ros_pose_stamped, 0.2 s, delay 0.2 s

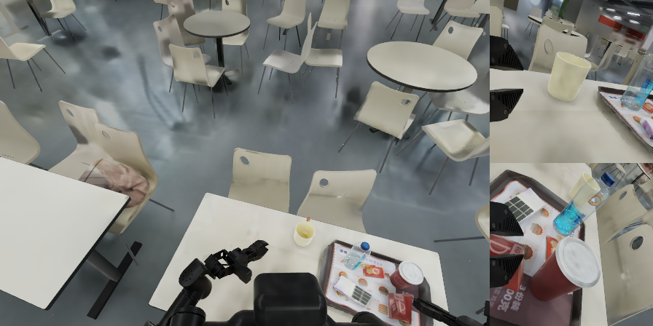R 149 -563 113, 65 50 -58, 19 -84 -51, 24. L 385 0 94, 53 -78 -34, -50 5 -87, 24. Camera -55 78 1170, 66 0 -75, -1 -100 -1
right_pose: {position: {x: 0.1489, y: -0.5629, z: 0.1125}, orientation: {x: -0.888, y: 0.010, z: -0.362, w: 0.284}}
right_gripper: {position: 0.0245}
left_pose: {position: {x: 0.3848, y: 0.0005, z: 0.0944}, orientation: {x: -0.389, y: 0.721, z: -0.570, w: 0.057}}
left_gripper: {position: 0.0241}

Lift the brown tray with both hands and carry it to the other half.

right_pose: {position: {x: 0.1451, y: -0.5781, z: 0.1122}, orientation: {x: -0.882, y: 0.048, z: -0.365, w: 0.293}}
right_gripper: {position: 0.0239}
left_pose: {position: {x: 0.3779, y: -0.0245, z: 0.0913}, orientation: {x: -0.334, y: 0.753, z: -0.563, w: 0.065}}
left_gripper: {position: 0.0239}
